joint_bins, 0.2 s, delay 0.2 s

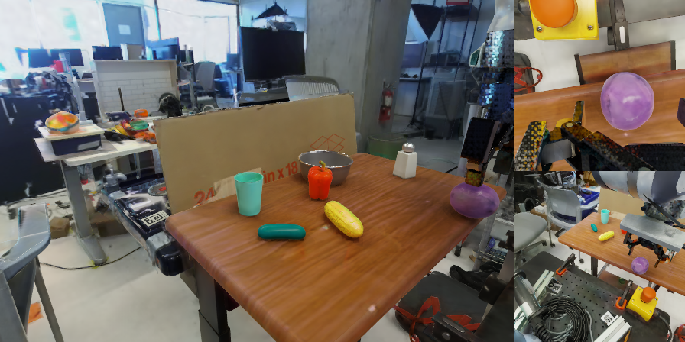R joints -2 6 -14 -150 2 155 -13, 415 -125 70, -1 -1 -100, 8 100 -1, 88. Camera 275 431 253, 76 -55 -35, -59 -81 -1

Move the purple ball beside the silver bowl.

128 128 128 128 128 128 128 255
